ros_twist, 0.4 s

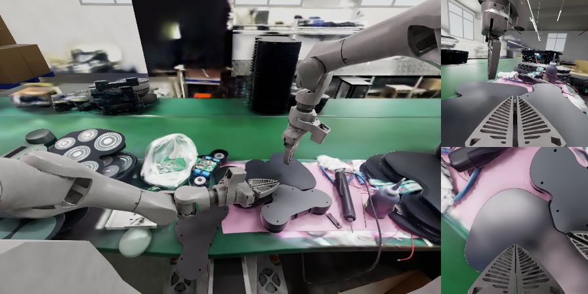R 331 -252 74, 3 1 -100, -72 69 -2, 0. L 224 -179 53, 34 -93 -14, -93 -36 10, 4. Base. Camera -235 26 558, 81 0 -59, 0 -100 1

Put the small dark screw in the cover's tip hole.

right_twist: {linear: {x: 0.000, y: 0.000, z: 0.000}, angular: {x: 0.00, y: 0.00, z: 0.00}}
right_gripper: {position: 0.000}
left_twist: {linear: {x: 0.000, y: 0.000, z: -0.006}, angular: {x: 0.00, y: 0.00, z: 0.00}}
left_gripper: {position: 0.000}
cmd_vel: {linear: {x: 0.000, y: 0.000}, angular: {z: 0.000}}
